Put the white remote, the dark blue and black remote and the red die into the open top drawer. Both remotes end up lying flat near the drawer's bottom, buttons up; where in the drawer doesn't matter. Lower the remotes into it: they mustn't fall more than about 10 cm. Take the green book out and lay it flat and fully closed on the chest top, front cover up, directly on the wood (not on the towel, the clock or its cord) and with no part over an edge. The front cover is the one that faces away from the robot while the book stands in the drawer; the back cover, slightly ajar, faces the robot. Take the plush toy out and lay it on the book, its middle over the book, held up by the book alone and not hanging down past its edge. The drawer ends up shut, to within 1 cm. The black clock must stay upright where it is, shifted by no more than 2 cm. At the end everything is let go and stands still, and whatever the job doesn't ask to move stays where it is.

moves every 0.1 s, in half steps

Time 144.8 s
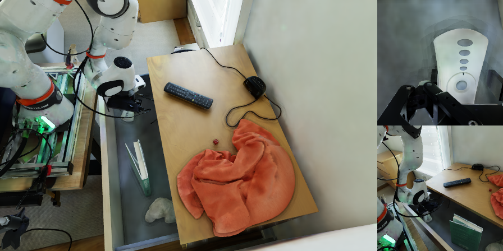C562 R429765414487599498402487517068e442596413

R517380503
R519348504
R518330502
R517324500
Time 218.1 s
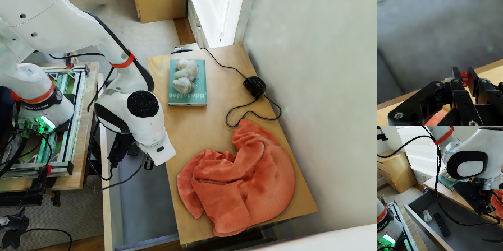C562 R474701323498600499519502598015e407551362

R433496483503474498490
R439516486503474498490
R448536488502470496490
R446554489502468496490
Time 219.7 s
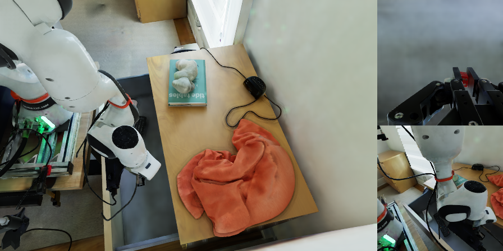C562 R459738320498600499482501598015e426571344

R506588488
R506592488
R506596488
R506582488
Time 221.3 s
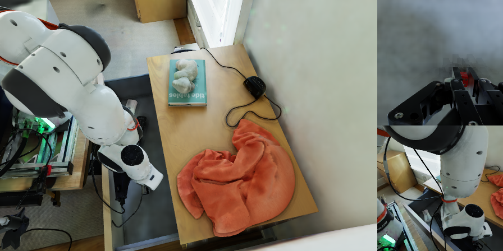C562 R459766319499600499480500598015e438597335

R505514497500502500522
R505510497500502500522
R505508497500502500512
R505508497
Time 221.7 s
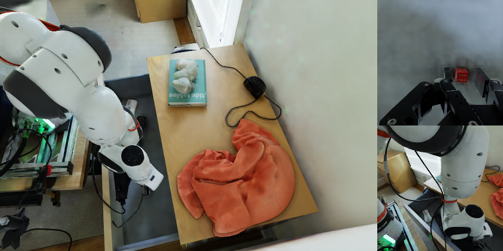C562 R459766319499600499480500598037e438598334

R503508498
R502508499
R500506500
hold
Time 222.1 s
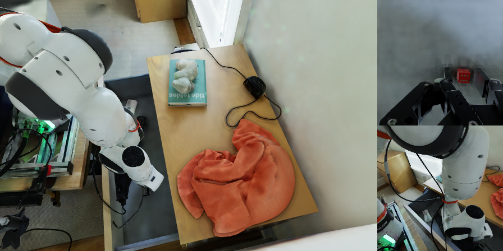C562 R459767319499600499481501598037e438599334

hold
hold
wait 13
R500460500
R500424500
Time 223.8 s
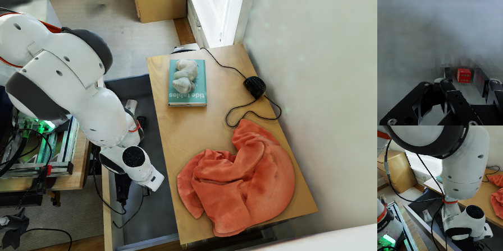C562 R460767318499600499480501598037e437597335

R501380502
R495346506
R490328510
R485320513
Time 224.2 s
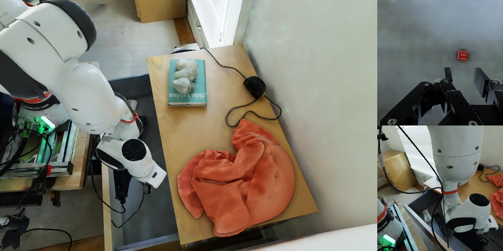C562 R462752317498600498480501598037e433584338

R481322515
R483328517
R469336512501500502500
R457344505501500504500
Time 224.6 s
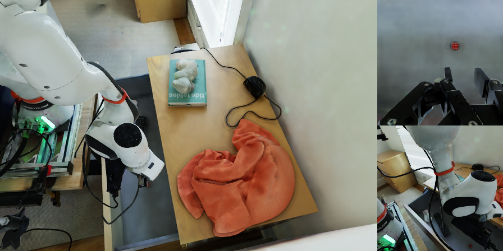C562 R461725317496600499481501598037e417562346

R433380495499498513500
R417416489497498517500
R407446484496496519500
R403472480496498519464
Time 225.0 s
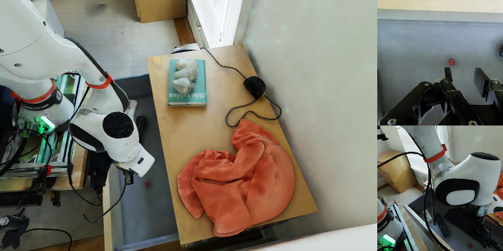C562 R452712315488599497481501598037e405552354

R404486477498498521464
R405492476496500522465
R435494484497500514480
R436492486497500514500
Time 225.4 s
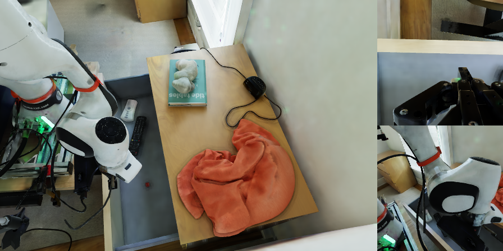C562 R437710310476597495481500598001e402551355

R432490486497498517500
R419490481495498521500
R442490487497498514500
R449512489496498512500
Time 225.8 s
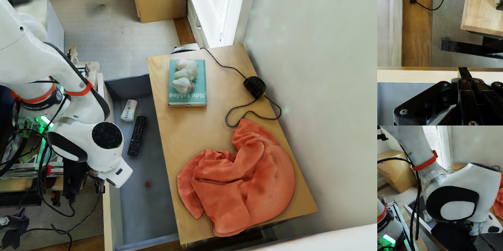C562 R425710306465593493481500598001e401551354

R451532493498498511500
R448548492497498514500
R463546499500498510500
R484556501
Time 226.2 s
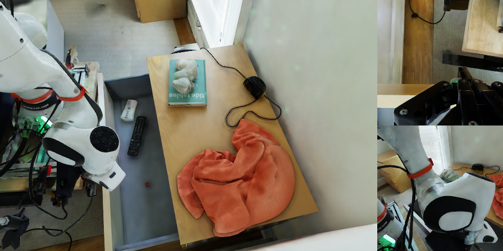C562 R416713305458591491481501598001e402553351

R504560502
R514560500
R517558496
R518552495e552538476
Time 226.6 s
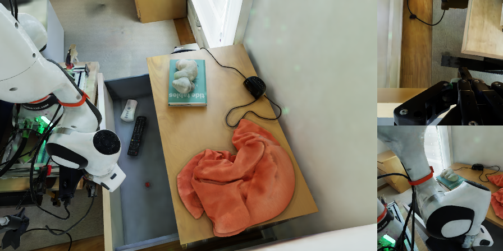C562 R415719306458590491481501598001e407556348

R518546495e547534480
R518542495
R518540497
R518538497
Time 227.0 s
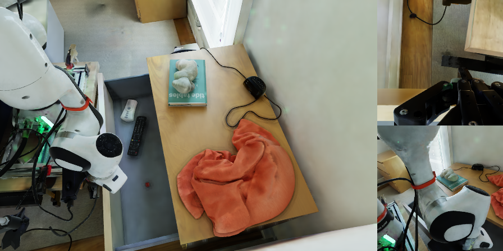C562 R415723305457590491481501598001e411559346

R517538496
R517532496
R515526497
R515520497
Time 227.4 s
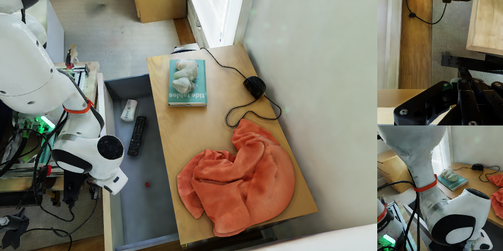C562 R415725305457590491481501598001e413560345

R515518497
R515516497
R515516497
R513514498
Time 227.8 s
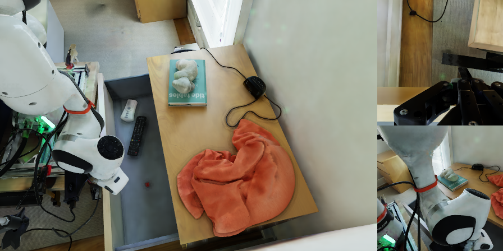C562 R416726305458590491481501598001e413561344

R509512499
R504508499
hold
hold
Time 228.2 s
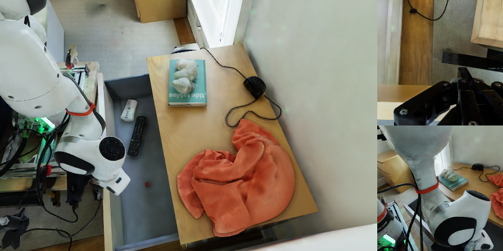C562 R417728305459591491480501598001e415562344

hold
R500496500
R500496500
R498496501
R499496503
R499496503
R499496503
R499496503
R530496508502500489500
R561496514502498479500
R562496516502500479500
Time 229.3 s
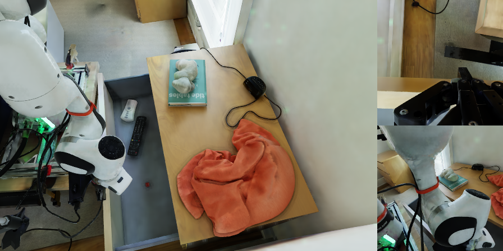C562 R420728304463592490479502598001e415562344

R572494523505500475500
R595494529505500465500
R598494529505500465500
R609492531505498462500
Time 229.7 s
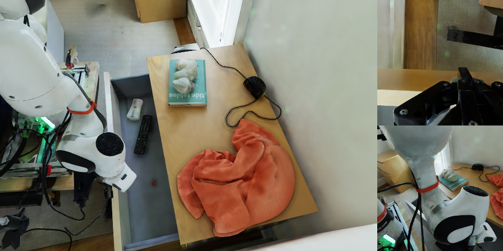C562 R428729306473596490479504598001e414562343

R610492533505498462500
R597492530506498467500
R597492530507500464500
R598494529507500464500
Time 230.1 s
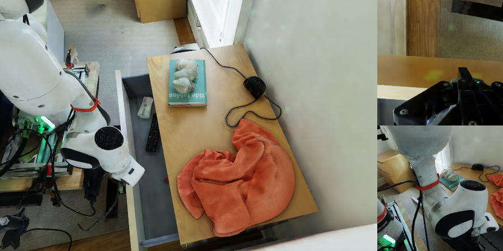C562 R443728309489599491478507597001e414562343

R586496526506500467500
R591500527506498467500
R597504528507498464500
R590506525506500467500
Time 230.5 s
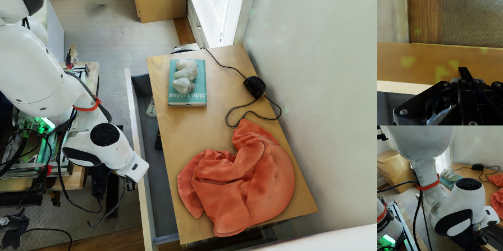C562 R454726312505600492478509597001e414563341

R600506525506500467500
R602508524506498467500
R600508521504498468500
R581508515505500475500
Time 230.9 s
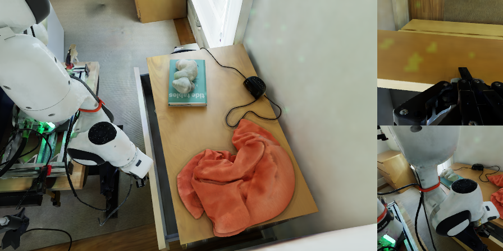C562 R466726315521597494479511597001e417567339

R574508512504500478500
R565508509505502482500
R559508508503502483500
R555508506503502483500
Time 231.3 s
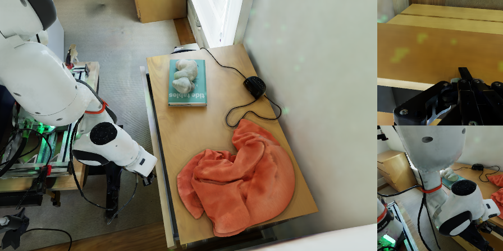C562 R473726317529596495478512597001e419569337

R551508506504502485500
R549508505503502486500
R548506506503502486500
R548506506503502486500
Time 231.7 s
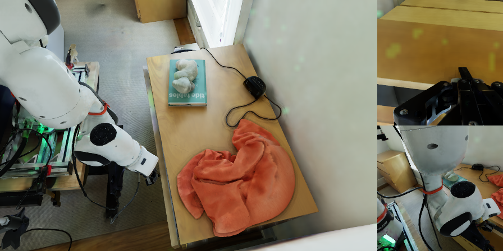C562 R476726317533594495479512597001e420571336

R548506506503502486500
R544506504502502489500
R538506503502502492500
R533506502501502494500
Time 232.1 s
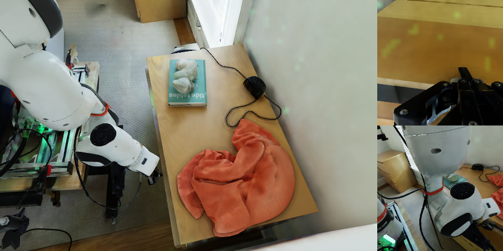C562 R478726318536593496479512597001e421572336

R530506501501502494500
R527506501
R527506501
R524506500
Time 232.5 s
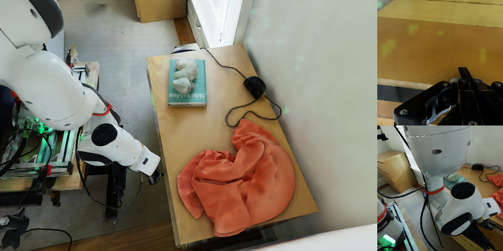C562 R480727318536593496480512597001e421573336

R520504501
R512504499
R503502498
R493502497
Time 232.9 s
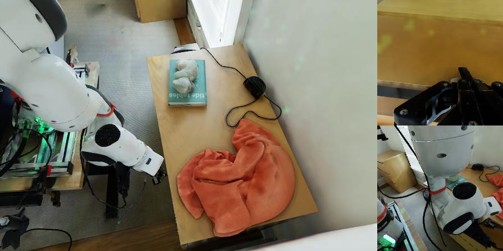C562 R483727318538592496480513597001e422574335

R492498496
R492498498
R492498498
R492498498
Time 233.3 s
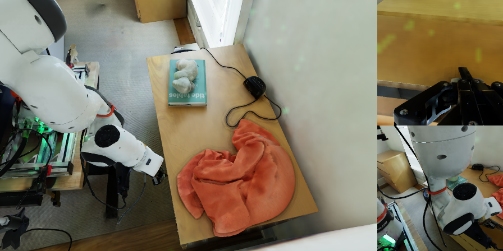C562 R483727318539592496480513597001e421574334

R491498501
R491498501
R491498501
R491498501
R465484495
R440470491501500504500
R424436489498500511500
R419404493497500517500
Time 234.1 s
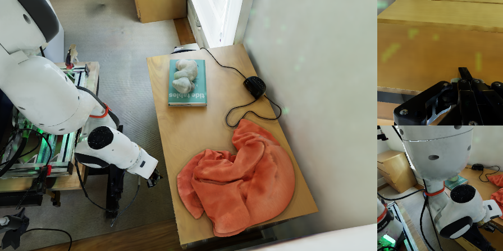C562 R478726316538593496481512597001e419573333

R427374497495498525540
R436356503493500532540
R450386501493502525540
R456426499493502517540e419436556
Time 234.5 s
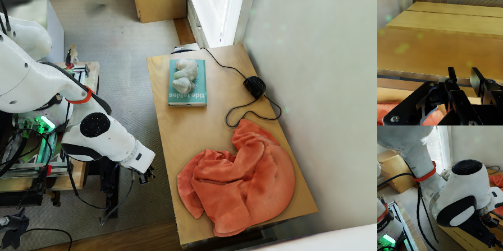C562 R472710314528596495478511597027e400558338

R463468503495502511540
R475494510498502508540
R488504511501500504536
R493502507501500504523
